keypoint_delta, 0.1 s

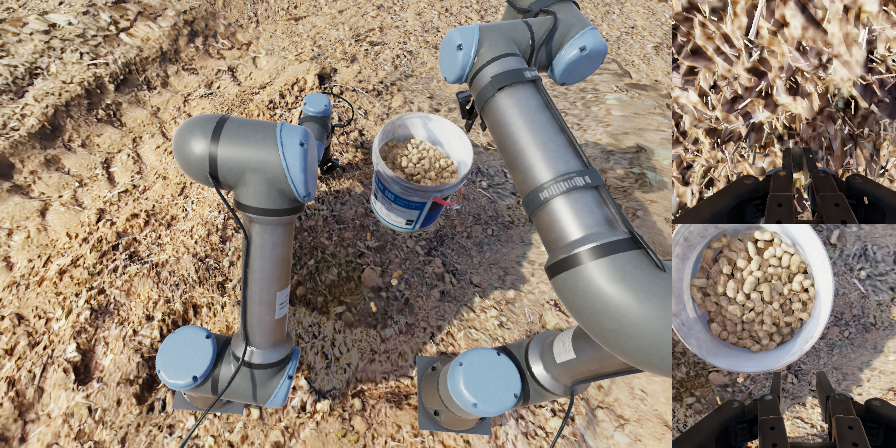R 320 606 607, 0 100 1, 99 0 11, 30. L -37 1002 761, 0 100 0, 100 0 -6, 11. Camera 1017, 2 86 50, 100 -2 0

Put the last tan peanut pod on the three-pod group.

R500500500504500500496500500 L500497500496501501505501500
